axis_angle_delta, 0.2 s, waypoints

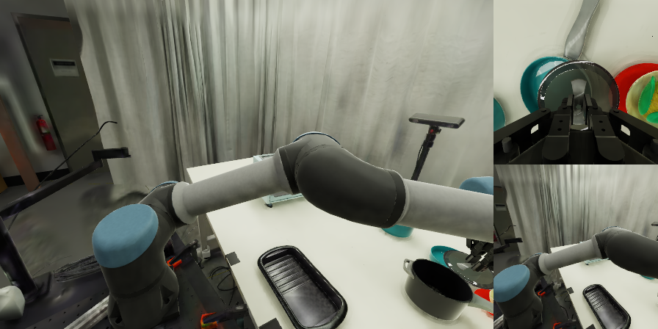R 848 -291 65, 8 18 -98, -43 -88 -20, 12. Camera 92 -395 534, 38 84 -37, 91 -41 -1

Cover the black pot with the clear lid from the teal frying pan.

position: 0.3 0.6 4.0; rotation: -0.91 0.42 0.00 8.3; gripper: 0.0
